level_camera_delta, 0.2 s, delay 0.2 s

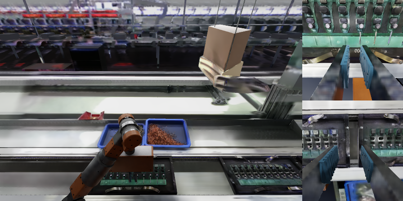R 680 496 347, 0 96 26, 100 0 1, 33. L -73 560 321, 0 100 0, 100 0 1, 14. Base. Camera 608, 0 53 85, 100 0 0

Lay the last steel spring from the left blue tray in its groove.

R500500500500500500501 L471474506500501500499 B500500500
